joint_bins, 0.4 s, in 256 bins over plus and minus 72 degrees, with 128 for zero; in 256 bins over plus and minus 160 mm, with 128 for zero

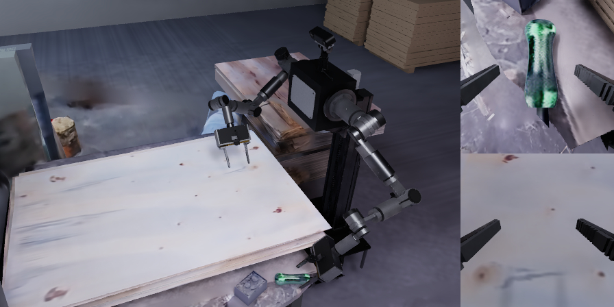R joints 150 -107 -99 -57 38 100 -58, 513 62 210, 0 65 -76, 100 0 0, 92. L joints -57 -44 64 -103 -74 50 37, 463 629 40, 61 -22 -76, -33 -94 0, 92. Torso joints 653. Base. Camera 1072 1513 1328, -28 -78 -56, -94 34 0

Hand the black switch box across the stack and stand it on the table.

128 128 128 128 128 128 128 255 109 141 142 133 129 130 114 254 128 128 128 128
